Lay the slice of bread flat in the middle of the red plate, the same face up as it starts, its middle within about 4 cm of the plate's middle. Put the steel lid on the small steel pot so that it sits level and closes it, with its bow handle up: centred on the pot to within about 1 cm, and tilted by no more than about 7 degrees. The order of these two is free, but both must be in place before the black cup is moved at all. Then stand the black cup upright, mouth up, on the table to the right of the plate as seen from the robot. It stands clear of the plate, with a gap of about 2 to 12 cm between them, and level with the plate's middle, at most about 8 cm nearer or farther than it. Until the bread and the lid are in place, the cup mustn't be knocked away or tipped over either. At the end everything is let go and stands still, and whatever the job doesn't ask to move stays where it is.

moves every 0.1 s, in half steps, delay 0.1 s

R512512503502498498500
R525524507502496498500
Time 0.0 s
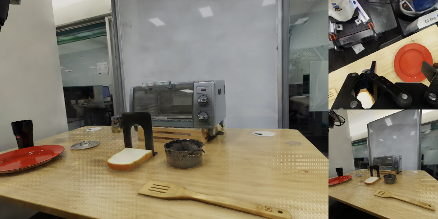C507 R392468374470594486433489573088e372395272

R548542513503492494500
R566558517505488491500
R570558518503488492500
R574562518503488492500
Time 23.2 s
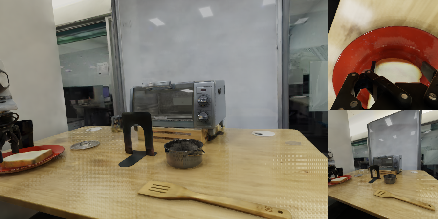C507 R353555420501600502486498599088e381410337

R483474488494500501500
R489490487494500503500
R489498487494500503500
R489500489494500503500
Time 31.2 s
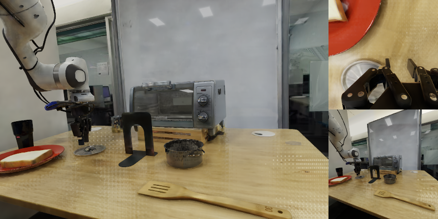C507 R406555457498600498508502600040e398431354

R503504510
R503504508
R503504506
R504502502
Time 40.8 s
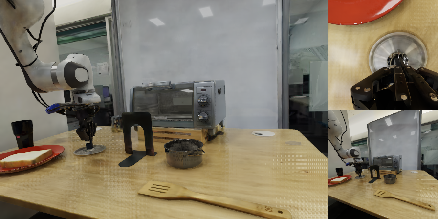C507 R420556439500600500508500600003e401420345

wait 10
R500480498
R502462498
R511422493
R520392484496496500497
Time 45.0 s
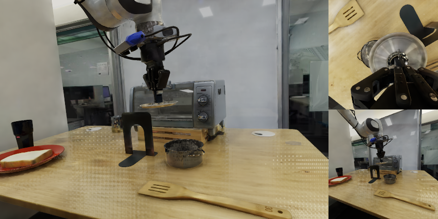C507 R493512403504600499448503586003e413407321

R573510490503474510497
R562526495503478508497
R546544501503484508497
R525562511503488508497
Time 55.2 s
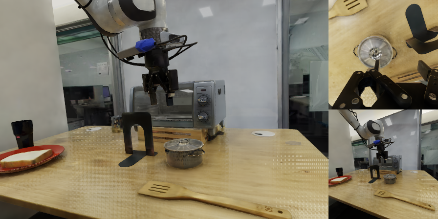C507 R494516403503600502437500577076e414407321

R425504512504502496500
R416504521506502495500
R430504518506502495500
R428502518506502495500
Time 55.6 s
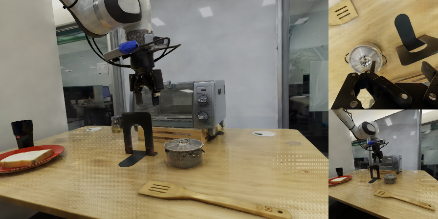C507 R481516407503600501437501577088e409405320

R426500518507502493500
R416502521507502493500
R431502516506502495500
R427500516506502495500
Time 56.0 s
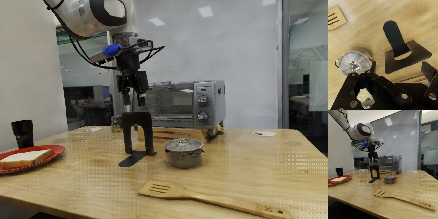C507 R470516411504600502437501577088e405403319

R426500518508502495500
R416500523507502493500
R431502516506502495500
R430502518506502495500
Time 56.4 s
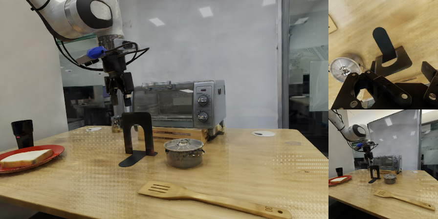C507 R461516414505600503437501577088e401401318

R428502518508502495500
R418502523508502495500
R433502517508502495500
R430500518506502495500
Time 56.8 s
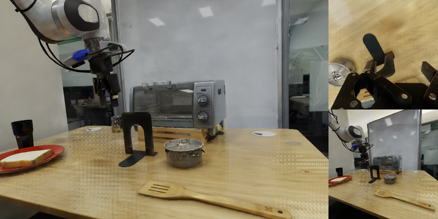C507 R448516418507600504437501577088e398400317

R428500520508502495500
R416500525508502495500
R434502519508502497500
R430502520506502497500
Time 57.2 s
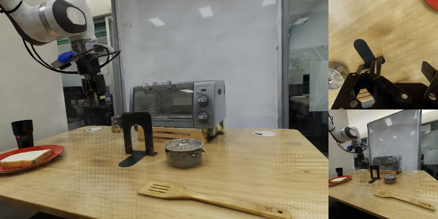C507 R437516422508600505437501577088e395399317

R430502520506502495500
R418502525508502495500
R434502519508502497500
R430502520508502497500
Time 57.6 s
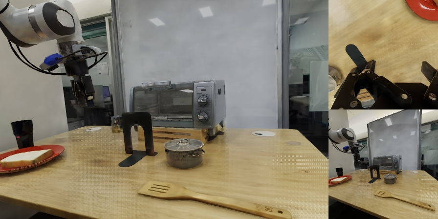C507 R426516425510599506437502577088e392399317

R428502522508502497500
R418502527508502497500
R434502521506502497500
R430502524506502497500
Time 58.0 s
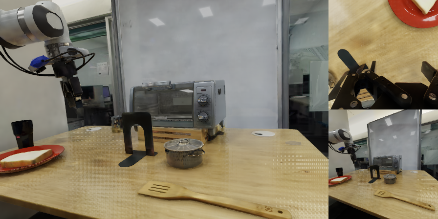C507 R415516429511599507437502577088e390399318

R428504526506502497500
R417504531506502499500
R433504530
R431504534506502499500
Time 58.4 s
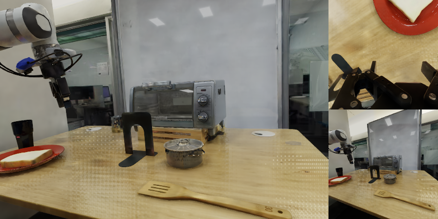C507 R404516431513599508437502578088e388399318

R430506536
R418510541
R431512536
R430514536502502500500
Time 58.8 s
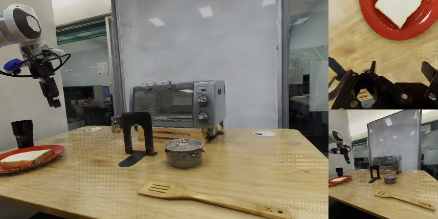C507 R395515434514598511437501578088e386399319

R426512538
R414512542502502498500
R429512534
R428512536
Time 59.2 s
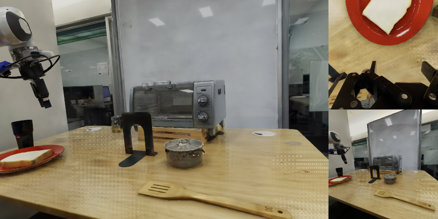C507 R382515439516598512437501578088e384401322

R426512536
R416512541500502500500
R430514536
R426514536
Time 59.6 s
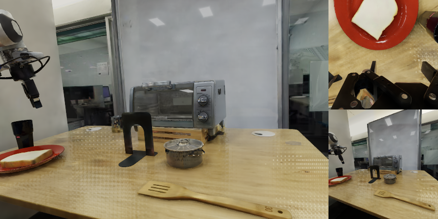C507 R371514442517598513437501578088e382403326

R422514539502502500500
R412514542
R427514534
R427514534
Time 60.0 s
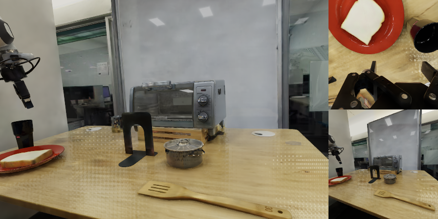C507 R361514446518597514437500578088e380405330

R433514533
R435514533500502500500
R437514531
R445516526
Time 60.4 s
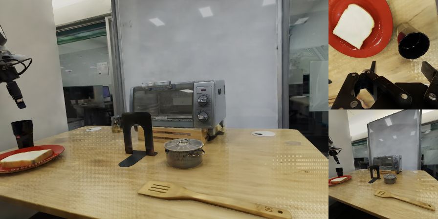C507 R352514449519597515437500578088e378408334

R460516520
R468514520
R472514517
R471512515
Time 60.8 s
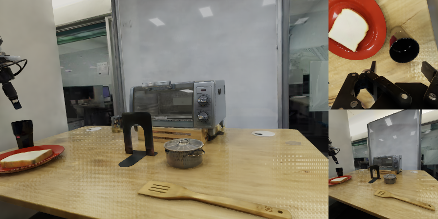C507 R347515451519597515437501578088e376410337

R470514515
R467514514
R467514514500500500500
R471514513
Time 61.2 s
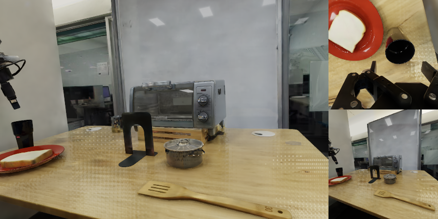C507 R344515453520597515437501578088e375411338

R477514511
R483514508
R487514507
R489512505
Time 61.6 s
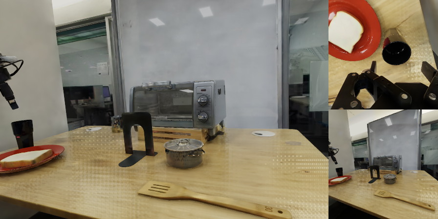C507 R342515453520597516437501578088e374412339

R489512505
R490508503
R494504503
hold
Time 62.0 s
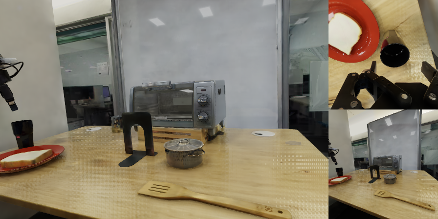C507 R341516454520597515437501578088e374413340

hold
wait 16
R504512498
R506524499
R510548503
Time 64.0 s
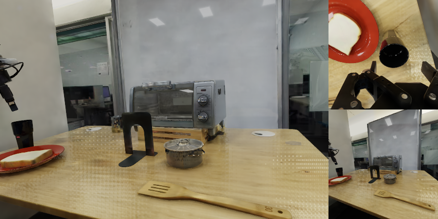C507 R341517454520597515437501578088e374414341

R513562511
R510560517
R508560521
R506554521
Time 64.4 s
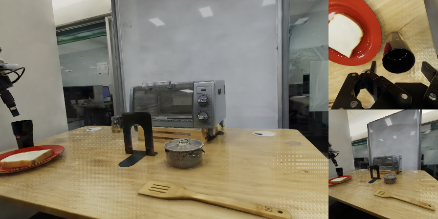C507 R342523453521597513437503578088e374415342

R506548521
R506542521
R504532520
R504528518
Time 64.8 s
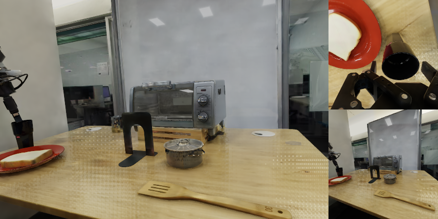C507 R344529454520597513437503578088e374417345

R502528518
R502528518
R504532520
R504530520
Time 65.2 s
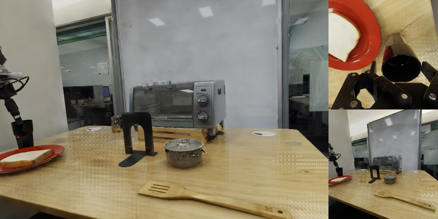C507 R344531454520597513437503578088e374418345

R502526518
R500520518
R500514516
R500512516
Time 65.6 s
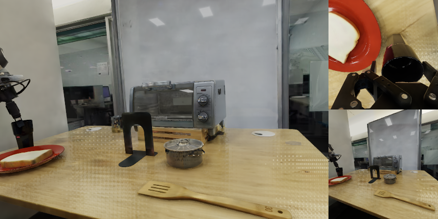C507 R344533455520597513437503578088e374419346

R500510516
R500510516
R500510514
R499508510
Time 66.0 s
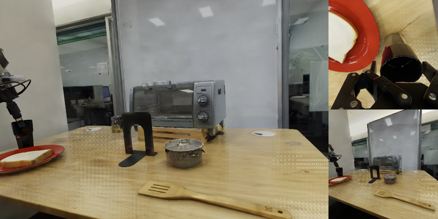C507 R345534456520597514437501578088e374419347

R497506506
R496500504
R496498502
R498496502
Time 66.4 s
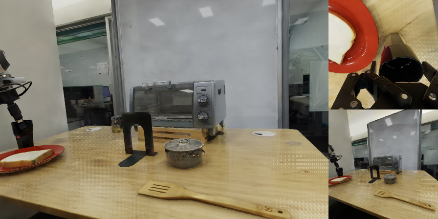C507 R345535456519597515437500578088e374420347

hold
hold
hold
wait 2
R500500498498500500460
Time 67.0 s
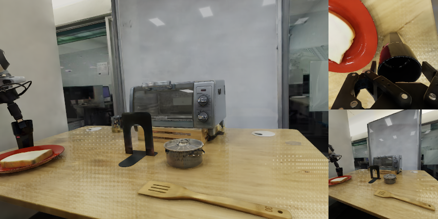C507 R344534457519597515437500578088e374420347

R500500498498500500460
R500500498498500500460
R500500498498500500460
R500500498498500500460
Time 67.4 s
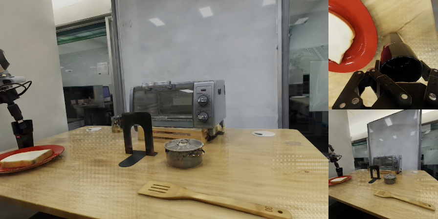C507 R344534457519597515437500578076e374420347

R500500498498500500460
R500500498500500500460
hold
hold
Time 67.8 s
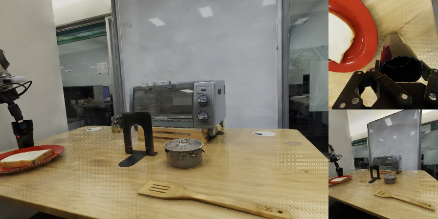C507 R344534457519597515437500578076e374420347

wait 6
R500484498
R500466498
R505430493
R511394487
R534402466
R554424446
R571456430
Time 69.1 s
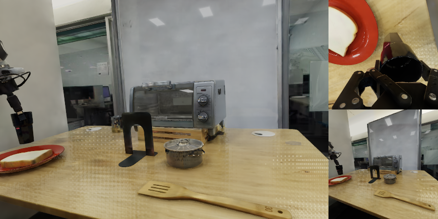C507 R346524457520597516438500579076e375416343

R581480417
R581488415
R579490415500496504490
R579488415500496504490
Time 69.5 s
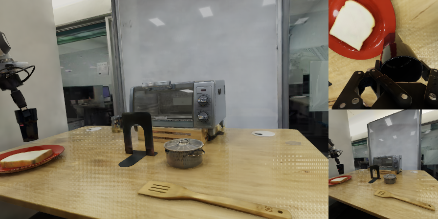C507 R357522449521597514439502579076e378409336

R579486415500496504490
R579484417502496504490
R579484417504496504490
R579484417504496504490
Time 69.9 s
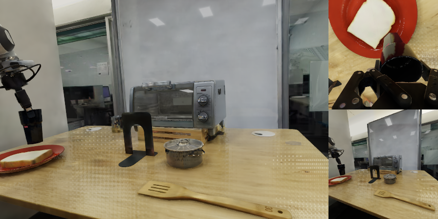C507 R367522440520597513438502579076e381404328

R580484419
R580484419
R580484421
R580486421
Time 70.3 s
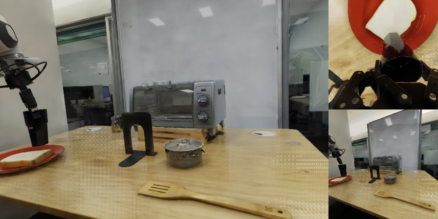C507 R379521429520597513438502578076e382399318

R580486421
R580486421
R578486423
R578486425
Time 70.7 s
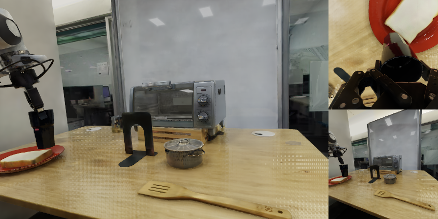C507 R390521420520597513438502578076e383396311

R578486425504498502490
R576486425506498501490
R577492427506496501490
R577498427506496501490
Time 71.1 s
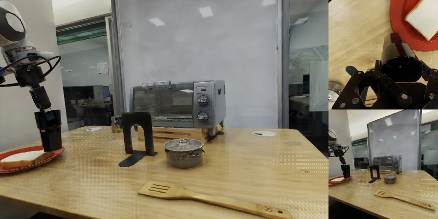C507 R402521409519597512438502579076e383394302

R575502427506496501490
R562518439506498501490
R547528451506498501490
R534534464
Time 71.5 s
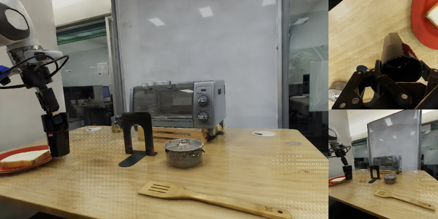C507 R413524400519597513438502579076e383394297

R527532473
R526528481504496498490
R521526492504496498490
R518524498
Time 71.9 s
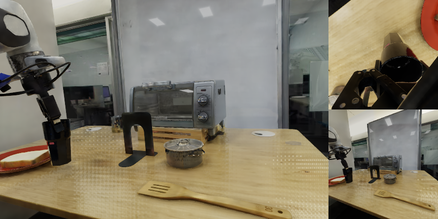C507 R415528396518597513438501579076e384394297

R514524500
R512524503
R512524503
R510524503
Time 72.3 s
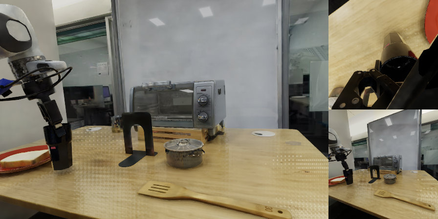C507 R416531395518597513437501578076e385394300

R510518503
R510512503
R508506503
R508502503
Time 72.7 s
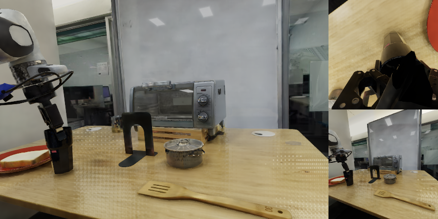C507 R416534395518597513437501578076e386394302

R506500501
hold
hold
hold
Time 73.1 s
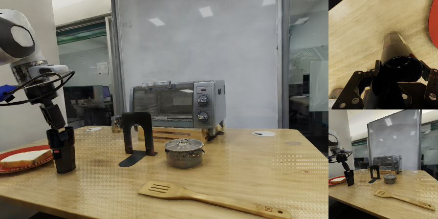C507 R418534396519597515437500578076e386394302

hold
hold
hold
R502500500500500500514
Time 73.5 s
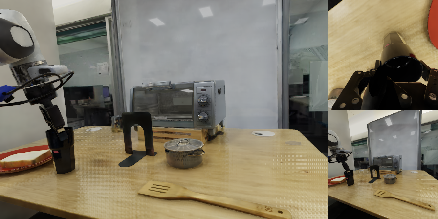C507 R417534396519597515437500578076e386394302

R502500500500500500512
R502500500500500500512
R500500500500500500508
hold
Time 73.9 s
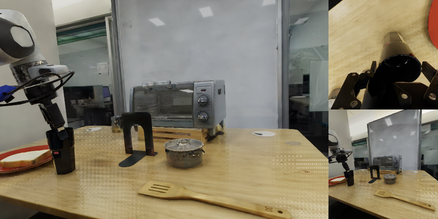C507 R417534396519597515437500578088e386394302

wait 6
R498486496
R495474494
R489444491
R482418484
R475396477
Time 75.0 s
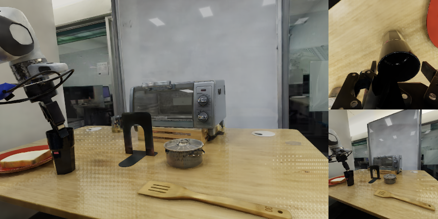C507 R417531396519597516438499578088e385394300

R471384473
R471398473
R473416473
R477448478496496504500
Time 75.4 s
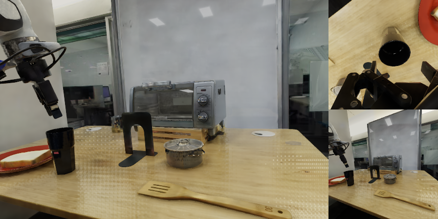C507 R416517395521596516438500579088e380393287

R482474482496496504500
R484490484497496506500
R484498486495496507500
R485500488495496507500
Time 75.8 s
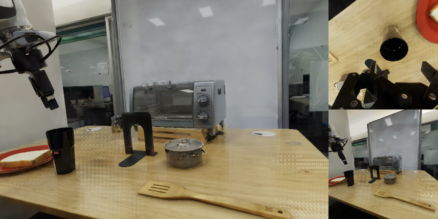C507 R415512394521596517438500579088e378393282

R487498489497496506500
R489496493
R493494495
R498496496
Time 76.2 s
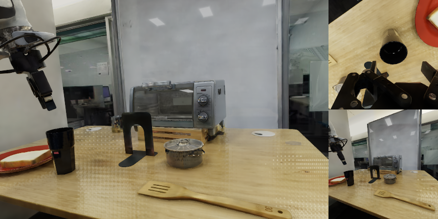C507 R413513393519597515437500578088e378393281

hold
hold
hold
hold
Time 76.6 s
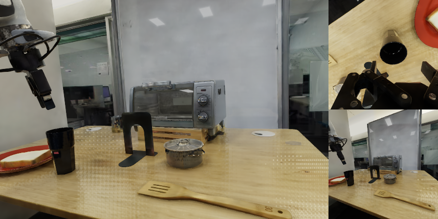C507 R413512392518597515437500578088e378393280

hold
hold
hold
hold
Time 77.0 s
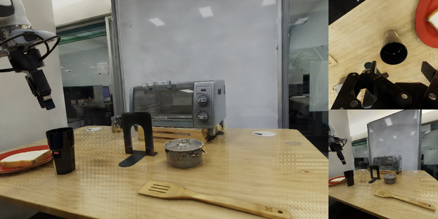C507 R413512392518597515437500578088e378393280

hold
hold
hold
hold
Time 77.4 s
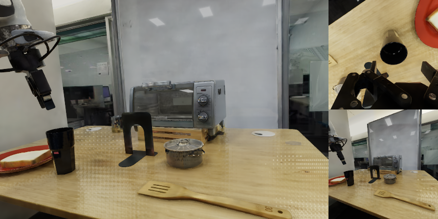C507 R413512392518597515437500578088e378393280

hold
hold
hold
hold
